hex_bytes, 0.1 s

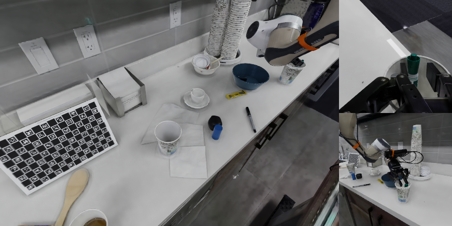R 625 461 763, 86 49 13, 15 0 -99, 31. Camera 581, 0 74 67, 100 -1 0

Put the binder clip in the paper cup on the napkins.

84E80177E800800800A60
